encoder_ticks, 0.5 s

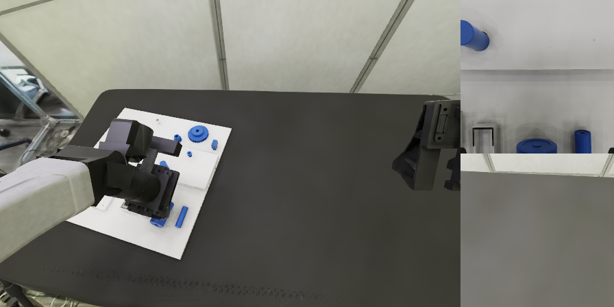R joints 1 71 72 -41 0 0, 338 -246 237, 76 1 -65, 2 -100 0, 74. L joints -7 101 65 -38 3 7, 331 206 40, 29 -8 -95, -26 -97 0, 29. Camera 161 7 526, 57 8 -82, 4 -100 -6
2056,2861,2863,1584,2050,2045,74,1964,3194,2793,1620,2077,2129,29

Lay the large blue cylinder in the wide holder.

2056,2861,2863,1584,2050,2045,74,2066,3253,2961,1482,2094,2223,0
